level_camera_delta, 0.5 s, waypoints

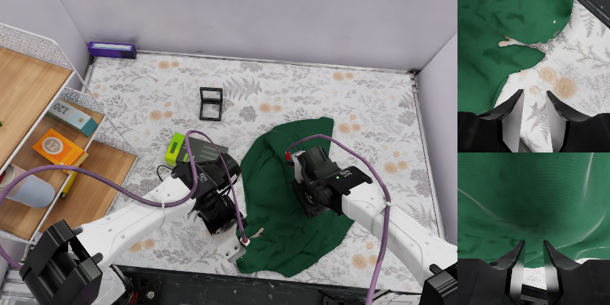R 230 797 172, -6 98 16, 90 -2 43, 21. L 13 760 126, 44 82 -37, -81 18 -56, 28. Camera 854, 2 92 39, 100 -2 0

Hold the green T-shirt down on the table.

R498514494497500500499 L512508451478518491499
